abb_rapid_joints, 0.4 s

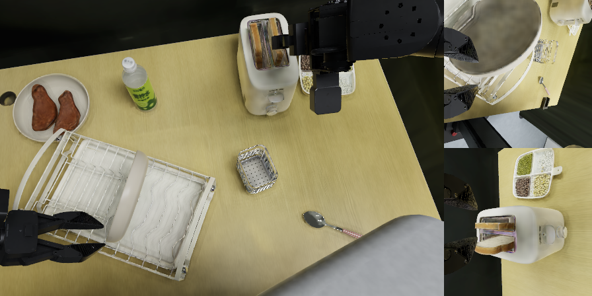R joints 68 -141 -59 -99 35 -11 53, 596 -159 269, 57 -2 -82, 4 100 0, 43. L joints -25 100 -61 -108 53 -10 -60, 260 307 202, -8 -78 -62, -96 -11 26, 34. Camera 171 73 884, 32 -6 -95, -18 -98 0
T_ROB_R: MoveAbsJ [68.0,-140.9,-58.5,-99.5,34.5,-11.5,53.2], vmax, fine, tool0;
T_ROB_R: g_MoveTo 43.2;
T_ROB_L: MoveAbsJ [-24.5,100.1,-60.7,-107.8,52.9,-10.2,-60.3], vmax, fine, tool0;
T_ROB_L: g_MoveTo 34.5;

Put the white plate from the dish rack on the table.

T_ROB_R: g_MoveTo 43.8;
T_ROB_L: MoveAbsJ [-23.5,97.2,-60.9,-110.0,50.9,-7.8,-56.4], vmax, fine, tool0;
T_ROB_L: g_MoveTo 36.0;
